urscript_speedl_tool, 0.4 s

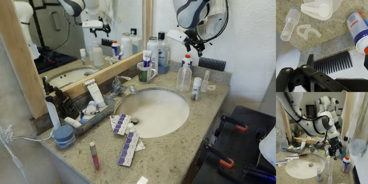R 310 319 927, 38 91 19, -43 -1 90, 88. Camera 511, -1 52 85, 100 1 0

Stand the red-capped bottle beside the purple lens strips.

speedl(in_tool([-0.004, 0.084, 0.002, 0.00, -0.15, 0.01]), a=5)
rq_move(0)
